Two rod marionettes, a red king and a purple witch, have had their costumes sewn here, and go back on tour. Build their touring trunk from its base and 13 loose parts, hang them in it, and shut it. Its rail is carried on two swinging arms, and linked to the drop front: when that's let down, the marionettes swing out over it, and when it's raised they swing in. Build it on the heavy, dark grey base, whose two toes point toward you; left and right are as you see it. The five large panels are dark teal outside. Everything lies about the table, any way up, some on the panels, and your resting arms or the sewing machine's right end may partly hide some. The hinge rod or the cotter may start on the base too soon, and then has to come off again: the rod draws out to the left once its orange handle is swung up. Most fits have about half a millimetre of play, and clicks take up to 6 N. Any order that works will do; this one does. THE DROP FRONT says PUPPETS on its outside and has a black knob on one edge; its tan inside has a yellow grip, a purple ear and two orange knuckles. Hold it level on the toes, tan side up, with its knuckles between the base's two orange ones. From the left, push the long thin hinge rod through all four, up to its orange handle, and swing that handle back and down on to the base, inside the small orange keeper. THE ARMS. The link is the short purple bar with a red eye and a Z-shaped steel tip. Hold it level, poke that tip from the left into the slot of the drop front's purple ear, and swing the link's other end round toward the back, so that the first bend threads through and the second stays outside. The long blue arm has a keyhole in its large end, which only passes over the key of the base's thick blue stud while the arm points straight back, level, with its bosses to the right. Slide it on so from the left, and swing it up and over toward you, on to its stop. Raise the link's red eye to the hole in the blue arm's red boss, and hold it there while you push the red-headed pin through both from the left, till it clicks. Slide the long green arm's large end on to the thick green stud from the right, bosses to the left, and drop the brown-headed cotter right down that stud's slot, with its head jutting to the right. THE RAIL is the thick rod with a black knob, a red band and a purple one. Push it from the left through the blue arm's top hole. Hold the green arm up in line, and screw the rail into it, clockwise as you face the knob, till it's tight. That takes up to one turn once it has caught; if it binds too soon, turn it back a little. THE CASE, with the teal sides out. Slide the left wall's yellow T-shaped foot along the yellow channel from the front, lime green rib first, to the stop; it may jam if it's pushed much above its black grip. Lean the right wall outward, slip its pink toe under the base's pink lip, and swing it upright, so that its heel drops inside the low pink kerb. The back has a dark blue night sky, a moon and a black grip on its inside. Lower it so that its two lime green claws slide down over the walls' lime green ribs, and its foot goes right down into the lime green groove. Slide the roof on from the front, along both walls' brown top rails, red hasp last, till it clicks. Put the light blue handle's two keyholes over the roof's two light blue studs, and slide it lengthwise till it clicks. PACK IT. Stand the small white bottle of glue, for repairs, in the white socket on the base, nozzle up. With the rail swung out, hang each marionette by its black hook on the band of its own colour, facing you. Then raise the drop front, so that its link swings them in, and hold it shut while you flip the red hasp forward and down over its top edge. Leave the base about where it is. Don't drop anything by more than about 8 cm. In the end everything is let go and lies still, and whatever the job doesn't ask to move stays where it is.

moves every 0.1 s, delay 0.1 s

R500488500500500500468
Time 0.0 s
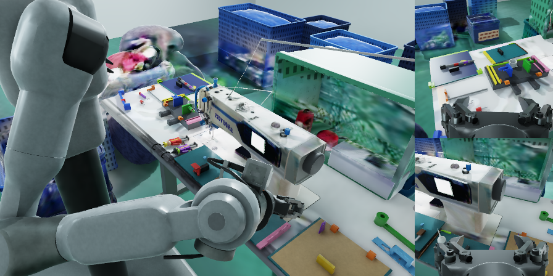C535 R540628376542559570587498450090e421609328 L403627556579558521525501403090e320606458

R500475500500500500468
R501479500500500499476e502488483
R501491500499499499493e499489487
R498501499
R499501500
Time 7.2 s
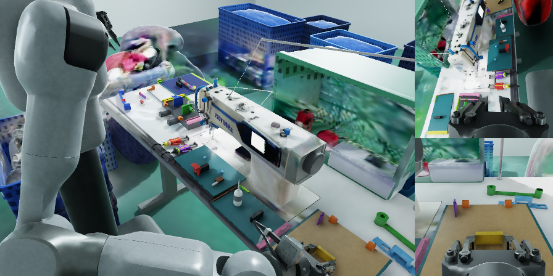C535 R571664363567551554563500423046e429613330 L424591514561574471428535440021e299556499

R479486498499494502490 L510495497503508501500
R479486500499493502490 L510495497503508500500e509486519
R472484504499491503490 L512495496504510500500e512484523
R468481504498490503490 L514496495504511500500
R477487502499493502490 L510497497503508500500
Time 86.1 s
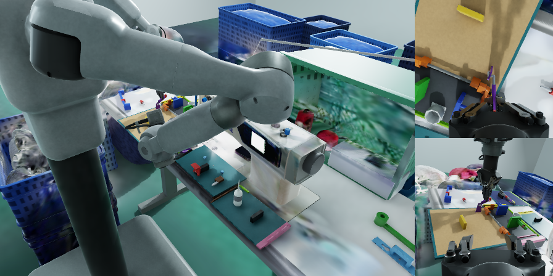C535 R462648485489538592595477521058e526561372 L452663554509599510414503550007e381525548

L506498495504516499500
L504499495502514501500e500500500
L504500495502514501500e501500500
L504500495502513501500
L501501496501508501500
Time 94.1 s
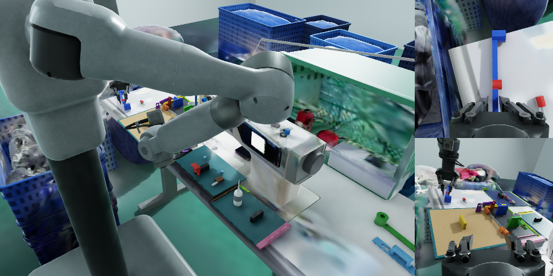C535 R462648485489538592595477521058e526561372 L402674564492597521593500537021e404513540

L501506501
L501504501
L501502501
hold
hold
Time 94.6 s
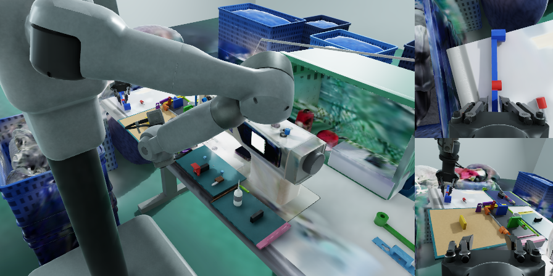C535 R462648485489538592595477521058e526561372 L402676565492597521593500537021e404515541

hold
L500500500500500500479
L500500500500500500479
L500500500500500500487
L500500500499500500491
L500500500499500500491
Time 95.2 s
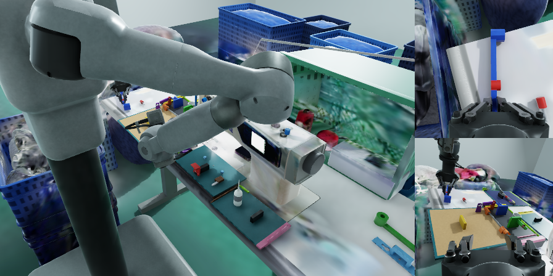C535 R462648485489538592595477521058e526561372 L402676565492597521593499537010e404515541

L500500500500500500491
hold
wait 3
L500493500
L500485500
L500480501
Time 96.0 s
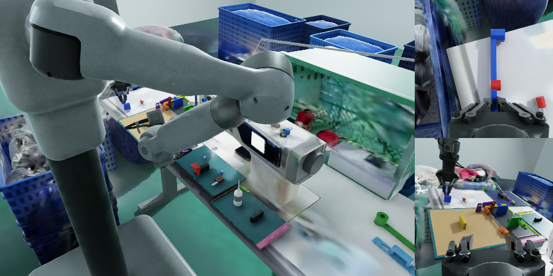C535 R462648485489538592595477521058e526561372 L402675565492597521593499537010e403514541

L500480500
L490488504499495495491
L479497508498489489491
L470501509497486487491
L473500508496486487491
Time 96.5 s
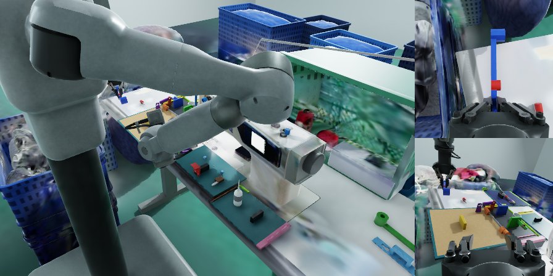C535 R462648485489538592595477521058e526561372 L399670566499598519590493544010e395508541

L478498509496486488491
L479498508495485488491
L482497506495485488491
L482496505495486488491
L485494503494486488491
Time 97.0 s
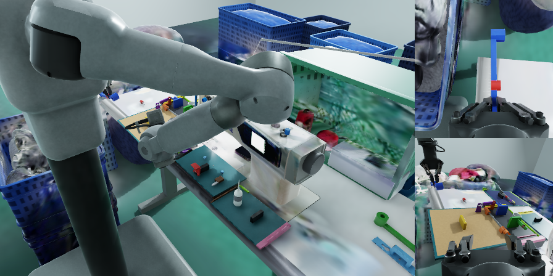C535 R462648485489538592595477521058e526561372 L387670567518598511570479568010e371510544

L486494503493485489491
L488493502493486490491
L489493501493486490491
L490492500492486489491
L491492499492486489491e466505492
